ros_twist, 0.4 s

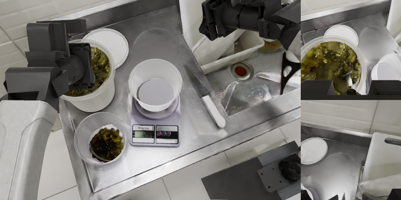R 440 -222 220, 78 21 -59, 25 -97 0, 46. L 407 138 220, 55 -35 -76, -41 -90 11, 17. Camera 84 99 764, 35 -14 -92, -38 -93 0

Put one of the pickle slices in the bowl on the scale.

right_twist: {linear: {x: 0.000, y: 0.000, z: 0.000}, angular: {x: 0.00, y: 0.00, z: 0.00}}
right_gripper: {position: 0.045}
left_twist: {linear: {x: -0.002, y: -0.007, z: -0.001}, angular: {x: 0.00, y: 0.00, z: 0.00}}
left_gripper: {position: 0.016}
